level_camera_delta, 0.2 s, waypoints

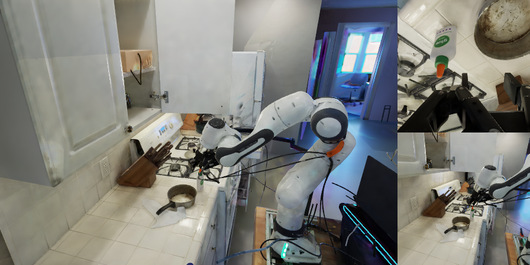R -13 610 1035, -26 88 41, -82 2 -57, 48. Camera 816, 0 37 93, 100 0 0

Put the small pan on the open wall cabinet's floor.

R506520487507526513501
